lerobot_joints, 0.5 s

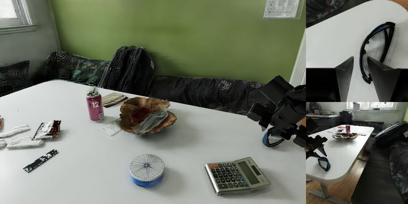R joints -3 103 51 -11 22 71, 377 -84 42, 40 -39 -83, -91 -26 -32, 27. Camera 206 588 437, 70 -57 -43, -64 -77 -2
{"j1.pos": -3.0, "j2.pos": 102.8, "j3.pos": 50.9, "j4.pos": -10.9, "j5.pos": 22.0, "j6.pos": 70.8, "grip.pos": 31}

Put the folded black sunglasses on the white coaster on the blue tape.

{"j1.pos": -2.9, "j2.pos": 103.3, "j3.pos": 50.9, "j4.pos": -10.5, "j5.pos": 22.0, "j6.pos": 70.9, "grip.pos": 0}
